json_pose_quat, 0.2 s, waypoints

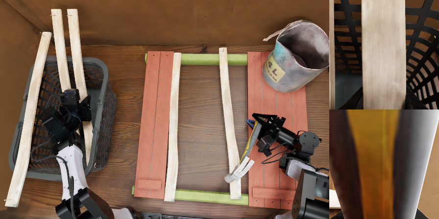R 380 -177 171, 53 85 0, 42 -26 87, 36. L 444 447 202, 87 -2 -50, -2 -100 1, 35. Camera 156 7 1128, 26 13 -96, 4 -99 -13
{"right": {"position": [0.380, -0.177, 0.171], "rotation": [0.013, 0.364, 0.608, 0.706], "gripper": 0.036}, "left": {"position": [0.444, 0.447, 0.202], "rotation": [0.011, 0.865, -0.004, 0.501], "gripper": 0.035}}

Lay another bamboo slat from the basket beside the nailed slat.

{"right": {"gripper": 0.000}, "left": {"position": [0.445, 0.448, 0.202], "rotation": [0.011, 0.866, -0.005, 0.501], "gripper": 0.000}}
